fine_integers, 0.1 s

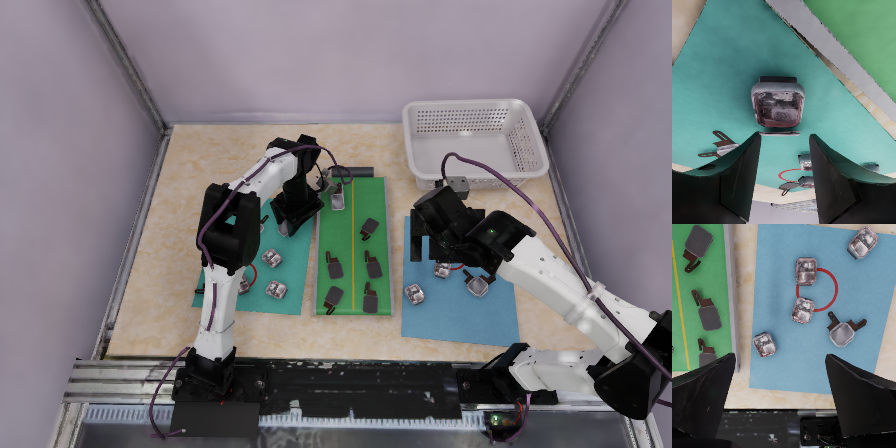R 238 -161 184, 59 -1 -80, 0 -100 1, 87. L 387 183 26, -4 3 -100, -76 -66 1, 44. Camera -157 25 954, 51 3 -86, 1 -100 -3
23798,-16142,18361,29723,16,9781,8700,38719,18311,2625,-28437,12983,800,4437

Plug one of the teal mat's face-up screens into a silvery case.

23805,-16163,18380,29717,8,9788,8700,40223,17434,4911,-28733,13108,-885,4372
